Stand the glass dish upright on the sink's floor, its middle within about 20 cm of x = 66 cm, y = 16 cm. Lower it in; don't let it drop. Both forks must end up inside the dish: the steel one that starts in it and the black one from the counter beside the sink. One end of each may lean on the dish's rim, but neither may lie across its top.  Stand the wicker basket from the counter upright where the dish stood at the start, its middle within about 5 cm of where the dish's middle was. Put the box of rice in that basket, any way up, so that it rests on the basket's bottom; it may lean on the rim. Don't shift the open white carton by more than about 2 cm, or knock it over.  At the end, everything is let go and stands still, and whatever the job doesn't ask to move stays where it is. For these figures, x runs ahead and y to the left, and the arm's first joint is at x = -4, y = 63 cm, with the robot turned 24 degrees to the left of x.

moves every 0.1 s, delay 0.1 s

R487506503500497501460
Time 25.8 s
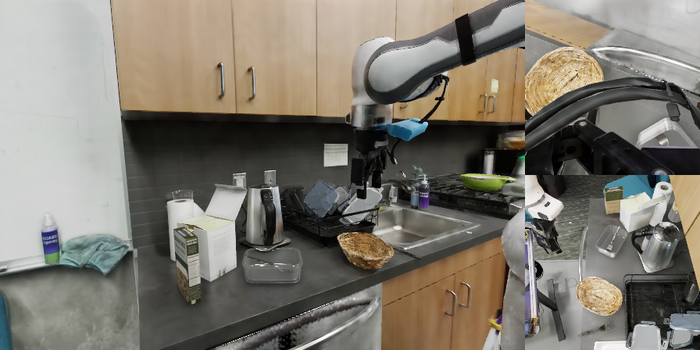C506 R566531409507599514431515430089e634464303

R473513505501493501460
R461518507501490502460
R455522507501487502468
R453524507500485502478
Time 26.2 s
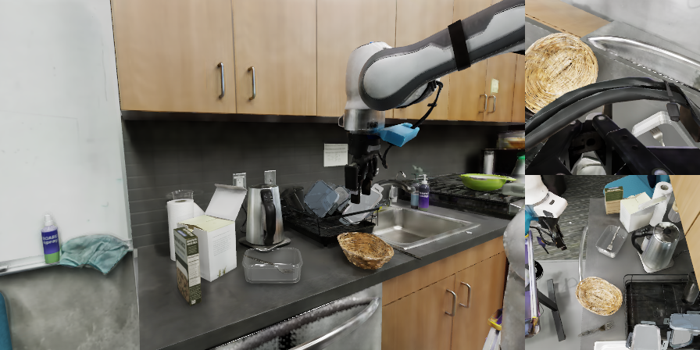C506 R559534410505598517434516426061e633462306

R453523508500484503487
R453523508500483503500
R454523508500482504500
R456523508500483504500
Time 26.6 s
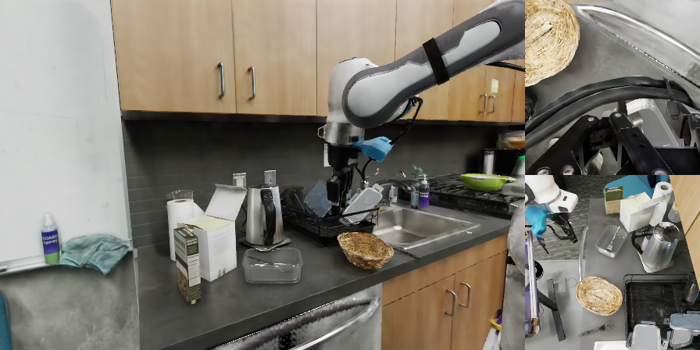C506 R546541413499598519446516417044e629458314

R457524508500482504500
R457525509499482504500
R459524508499482504500
R459526509499482504500
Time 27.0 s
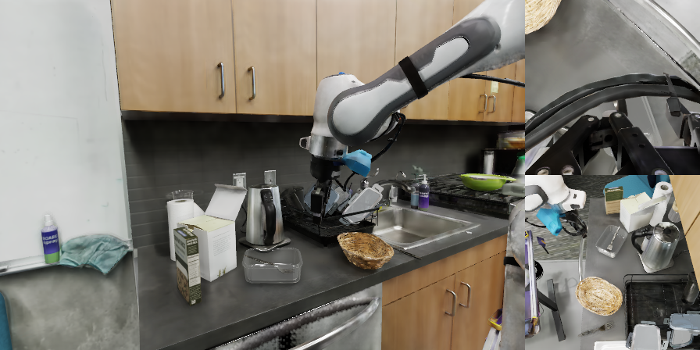C506 R533548415493598520461515409044e623454322

R459526510499482505500
R459526511499483505500
R460529512499483504500
R460530513499484504500
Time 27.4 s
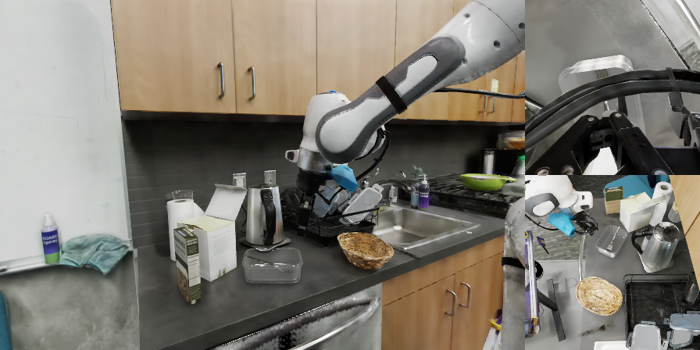C506 R522556416485597518476514404044e617452331

R462530513499485503500
R470523512499489502500
R476521512499491501500
R480518511499493502500
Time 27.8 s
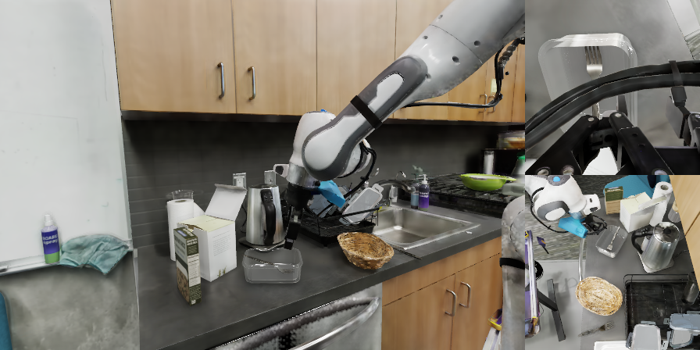C506 R514565418480597515488513402044e608450339

R483516510500494502500
R485514508500495502500
R487512507500496501500
R488509506500496501500
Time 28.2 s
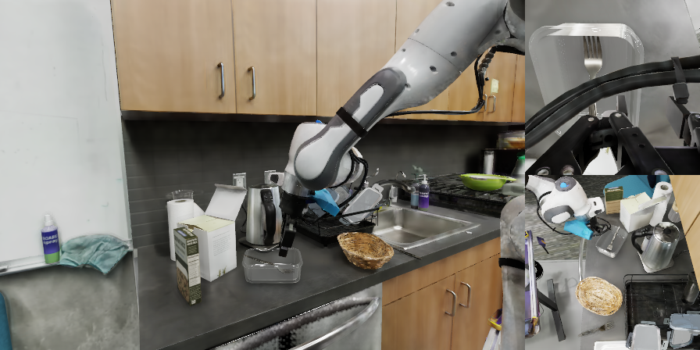C506 R510571420479597514493512401044e602451344

R489507507500497501500
R489507507500497501500
R490507507500497501500
R490507506500497502500
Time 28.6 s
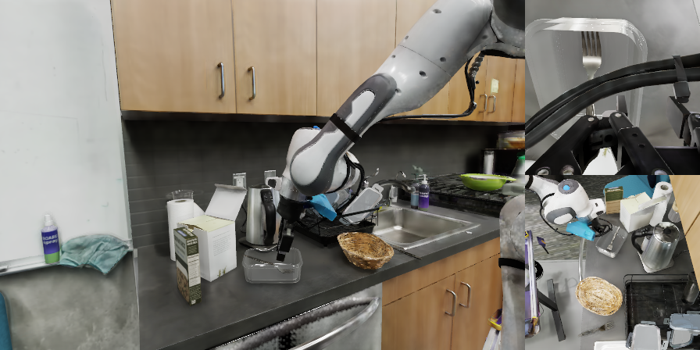C506 R508574420478597513495512401044e599451346

R491504506
R493501505
R494499505
R494498504
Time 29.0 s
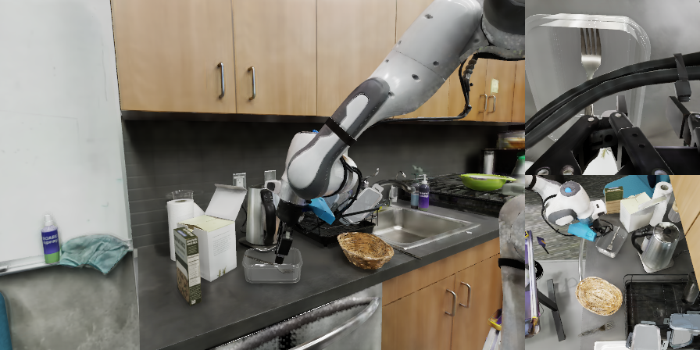C506 R507576420477597513496512401044e597451347

R494497504
R495498504
R496498504
R497500503
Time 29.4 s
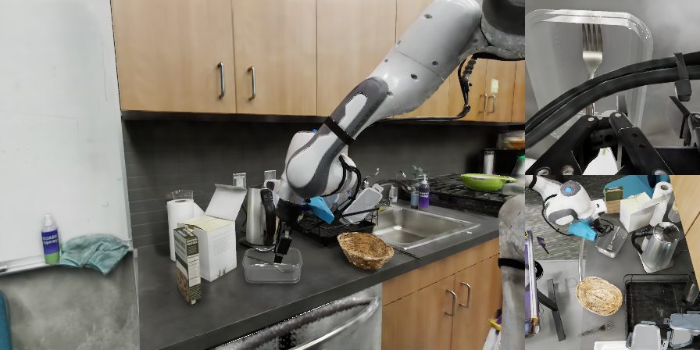C506 R507575421477596513497512401044e597451347

R498500501
hold
hold
hold
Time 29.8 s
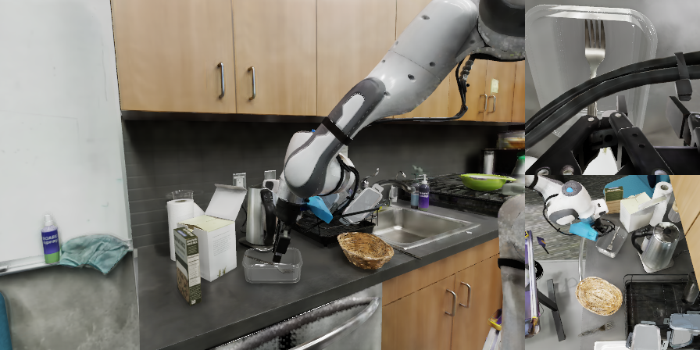C506 R506575422476596513497512401044e596452348

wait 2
R499510501
R497518502
R496524503
R497521502
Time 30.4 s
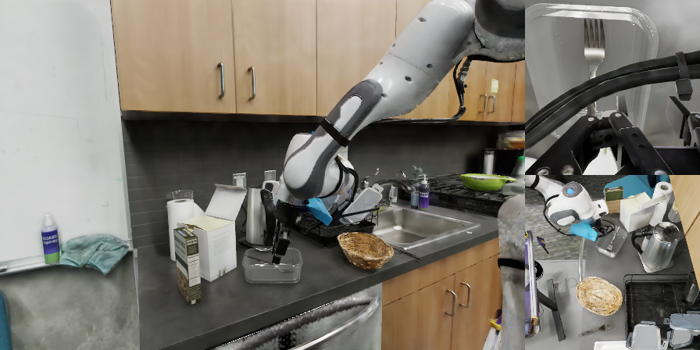C506 R505578422476596513497512401044e594452349

R497519502
R496515502
R496513503
R496511503
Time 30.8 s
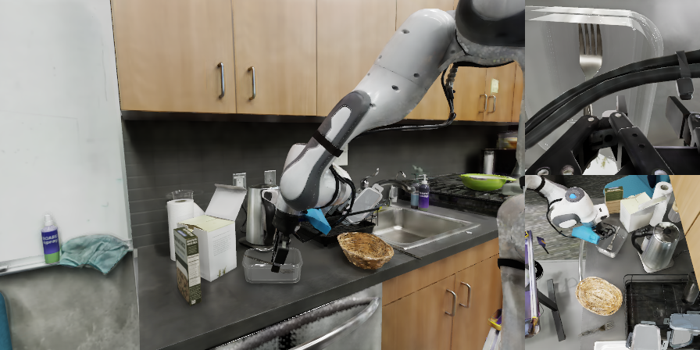C506 R505583422476596512497512401044e590453351

R496511502
R496510502
R496510502
R496509501
